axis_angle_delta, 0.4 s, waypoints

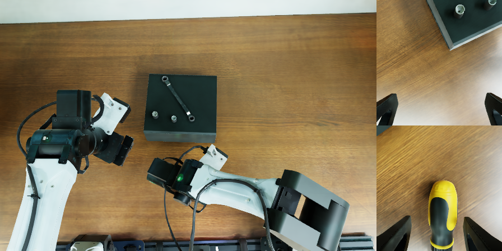R 193 -5 36, 29 -17 -94, -61 -79 -4, 52. L 269 208 179, 35 -20 -92, -48 -88 1, 90. Camera 28 29 896, 35 0 -94, -3 -100 -1

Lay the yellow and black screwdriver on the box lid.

right position: 0.0 -0.9 -1.3; rotation: -0.83 0.56 0.09 2.6; gripper: 5.2
left position: 0.0 0.0 0.0; rotation: 0.79 -0.33 -0.52 0.6; gripper: 9.0
